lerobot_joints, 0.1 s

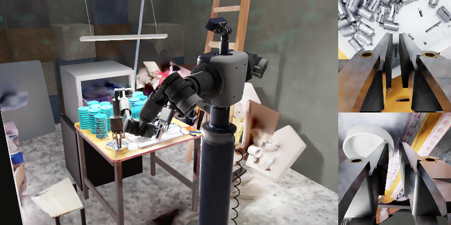R joints -75 97 77 -99 28 101 119, 423 -8 20, 6 54 -84, -99 10 0, 12. L joints -129 -97 132 -70 -21 104 -3, 565 199 -1, 0 1 -100, -65 -76 0, 7. Camera -710 1447 860, 55 -76 -34, -81 -58 0
{"right_j1.pos": -75.0, "right_j2.pos": 96.7, "right_j3.pos": 76.6, "right_j4.pos": -98.6, "right_j5.pos": 28.2, "right_j6.pos": 100.9, "right_j7.pos": 119.2, "right_grip.pos": 16, "left_j1.pos": -129.0, "left_j2.pos": -97.1, "left_j3.pos": 132.4, "left_j4.pos": -70.0, "left_j5.pos": -21.4, "left_j6.pos": 103.8, "left_j7.pos": -3.0, "left_grip.pos": 9}

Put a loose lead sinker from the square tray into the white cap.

{"right_j1.pos": -74.4, "right_j2.pos": 96.7, "right_j3.pos": 76.6, "right_j4.pos": -99.1, "right_j5.pos": 28.5, "right_j6.pos": 102.0, "right_j7.pos": 120.0, "right_grip.pos": 17, "left_j1.pos": -129.3, "left_j2.pos": -97.0, "left_j3.pos": 132.3, "left_j4.pos": -70.7, "left_j5.pos": -21.7, "left_j6.pos": 104.7, "left_j7.pos": -3.3, "left_grip.pos": 5}
